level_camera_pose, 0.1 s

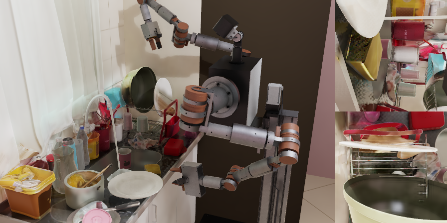R -64 394 2187, 31 93 -17, -38 -5 -92, 71. L 32 864 1502, -80 18 58, -15 -98 10, 55. Camera 953, 0 34 94, 100 0 0
R484599797531593483462495408071 L508716626420518558485402510055

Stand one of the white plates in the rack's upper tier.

R484599797531593483462496408072 L506720613413519545483402508043
